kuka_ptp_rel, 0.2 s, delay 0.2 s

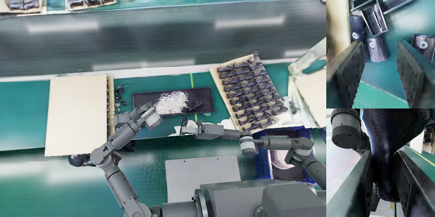R joints 140 -92 2 82 66 10 -105, 323 183 194, 14 98 13, 0 13 -99, 17. L joints 19 59 -15 -89 -60 115 -57, 396 480 35, -4 42 -91, 9 -90 -42, 28. Camera 168 293 1139, 27 -2 -96, -8 -100 0

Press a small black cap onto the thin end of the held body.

R: GRIP(0.0)
L: PTP_REL {A1 0.47, A2 -4.46, A3 -6.08, A4 0.08, A5 -6.32, A6 -5.43, A7 4.68}
L: GRIP(27.7)
